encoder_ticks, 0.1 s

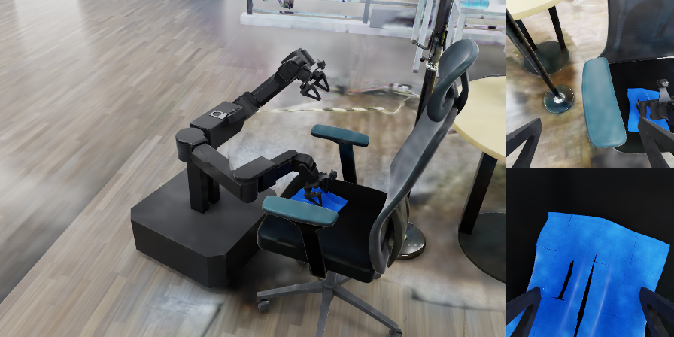R joints -90 18 91 -95 -93 -65 56, 657 -25 28, 49 11 -86, 21 -98 -1, 99. L joints 138 -46 -92 120 86 77 -87, 506 223 362, 80 5 -59, 7 -100 1, 99. Torso joints 300. Base. Camera 1238 -1452 1208, -45 69 -56, 84 54 0
1026,2249,3082,971,990,1311,2689,99,3623,1521,997,3417,3022,2922,1055,99,300,0,0,2048

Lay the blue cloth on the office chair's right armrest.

1028,2249,3083,973,989,1311,2690,97,3623,1521,997,3417,3022,2922,1055,99,300,0,0,2048
